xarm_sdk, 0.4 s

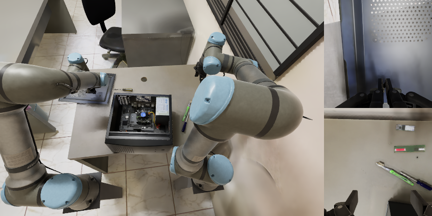R 518 -363 242, 0 -1 -100, -100 -3 0, 88. L 638 330 50, 0 0 -100, 98 -18 0, 8. Camera -59 -14 980, 48 -12 -87, -13 -99 6
right.set_servo_cartesian([518.2, -363.3, 242.5, -179.9, -0.3, -88.2])
right.set_gripper_position(850)
left.set_servo_cartesian([637.8, 330.1, 50.3, 179.8, 0.0, 79.8])
left.set_gripper_position(78)

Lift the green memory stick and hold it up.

right.set_servo_cartesian([512.2, -379.9, 210.1, -179.9, -0.4, -75.4])
left.set_servo_cartesian([637.6, 330.0, 50.3, 179.8, -0.1, 79.9])
left.set_gripper_position(1)
